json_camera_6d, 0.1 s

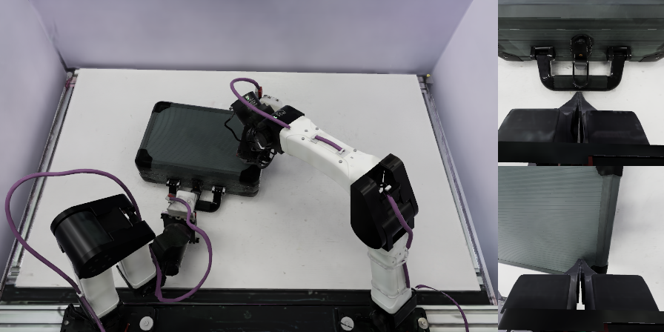R -6 -23 997, -19 5 98, 95 27 17, 0. L -150 118 1020, 15 -65 74, 99 14 -7, 0. Camera 954, 1 -52 -85
{"right": {"position": [-0.006, -0.023, 0.997], "rotation": [0.261, -0.961, 0.096, 0.947, 0.274, 0.166], "gripper": 0.000}, "left": {"position": [-0.150, 0.118, 1.020], "rotation": [0.057, -0.744, -0.665, 0.987, 0.142, -0.074], "gripper": 0.000}}

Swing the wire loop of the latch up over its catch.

{"right": {"position": [-0.002, -0.019, 1.003], "rotation": [0.257, -0.962, 0.098, 0.953, 0.269, 0.140], "gripper": 0.000}, "left": {"position": [-0.147, 0.108, 1.017], "rotation": [0.066, -0.750, -0.658, 0.986, 0.152, -0.075], "gripper": 0.000}}
